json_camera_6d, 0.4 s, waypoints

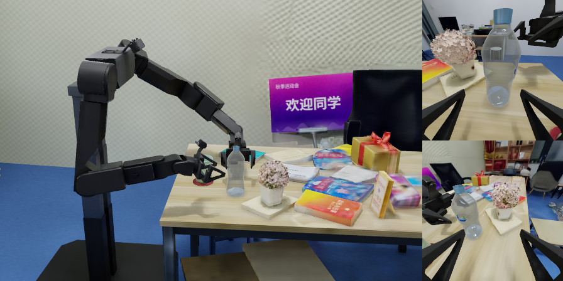R 26 109 1806, 93 14 35, 29 33 -90, 100. L 116 107 1985, 0 52 -85, -100 2 1, 99. Camera 882, 0 -94 -34
{"right": {"position": [0.026, 0.109, 1.806], "rotation": [0.236, -0.936, -0.263, 0.290, 0.326, -0.900], "gripper": 0.100}, "left": {"position": [0.116, 0.107, 1.985], "rotation": [-0.025, -0.853, -0.522, -1.000, 0.022, 0.011], "gripper": 0.099}}

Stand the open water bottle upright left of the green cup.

{"right": {"position": [0.026, 0.109, 1.806], "rotation": [0.236, -0.936, -0.262, 0.291, 0.325, -0.900], "gripper": 0.100}, "left": {"position": [0.102, 0.137, 1.938], "rotation": [-0.006, -0.865, -0.501, -1.000, 0.000, 0.012], "gripper": 0.100}}
